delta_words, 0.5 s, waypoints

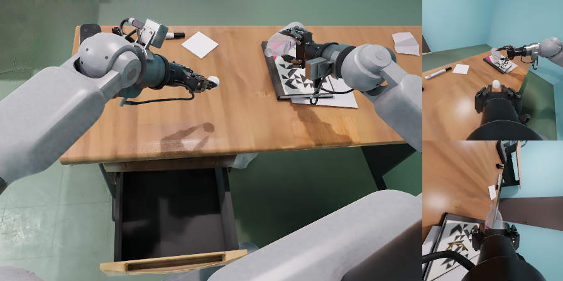R 272 633 711, -39 52 76, -27 -85 45, 63. L 65 611 528, 66 61 43, 69 -26 -68, 29. Camera 753, 10 86 51, 99 -11 0

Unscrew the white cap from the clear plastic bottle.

R right 111 down 8 away 71 tipnear 6 ccw 1 tipright 19 close 41 L left 37 down 45 near 7 tipnear 2 cw 31 tipleft 30 close 29
